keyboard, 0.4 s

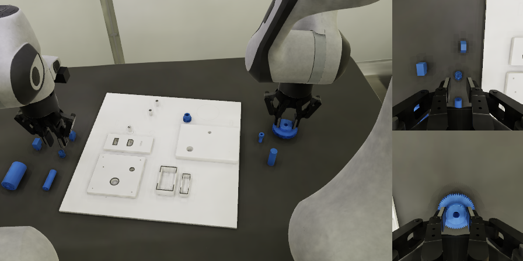R 227 660 635, 0 100 -2, 99 0 -13, 31. L -330 640 557, 1 100 0, 99 -1 -11, 25. Camera 702, 0 74 67, 100 0 0

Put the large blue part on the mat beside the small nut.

R> f3 x31
